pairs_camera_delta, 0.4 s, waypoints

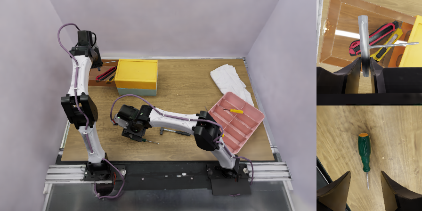R -102 149 939, -34 40 85, 23 -84 49, 52. L -326 -220 992, -11 -18 98, 97 -21 7, 14. Camera 961, 0 -50 -87

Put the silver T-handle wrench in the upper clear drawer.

R: position x=-1 y=-2 z=-1 rotation rx=+0.1 ry=-0.1 rz=+0.3 grip=-1 | L: position x=-27 y=-20 z=+14 rotation rx=-0.4 ry=-7.5 rz=-7.9 grip=-14
